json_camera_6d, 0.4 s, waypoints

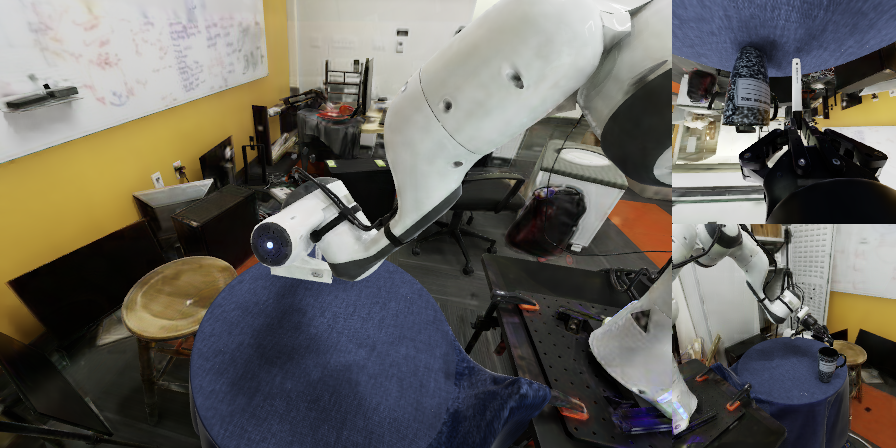R -49 3 766, 14 -8 99, -98 -13 13, 16. Camera 602, 3 -82 -57
{"arm": {"position": [-0.049, 0.003, 0.766], "rotation": [-0.117, 0.988, 0.102, -0.983, -0.129, 0.131], "gripper": 0.016}}

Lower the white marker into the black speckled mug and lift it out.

{"arm": {"position": [-0.054, 0.017, 0.775], "rotation": [-0.135, 0.988, 0.077, -0.978, -0.146, 0.150], "gripper": 0.000}}
